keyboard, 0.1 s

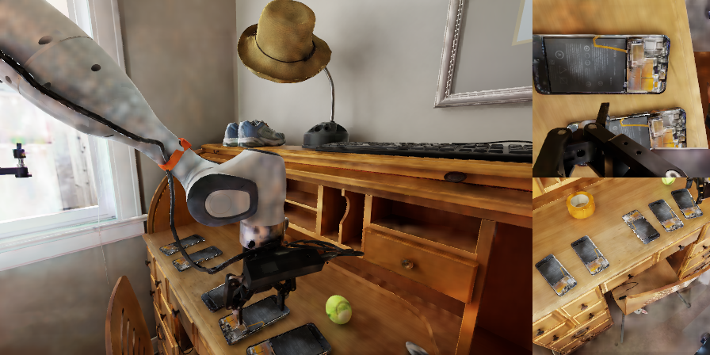R -12 371 394, -1 100 0, -92 -1 -39, 84. Camera 638, 0 19 98, 100 0 0

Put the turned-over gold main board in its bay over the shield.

-
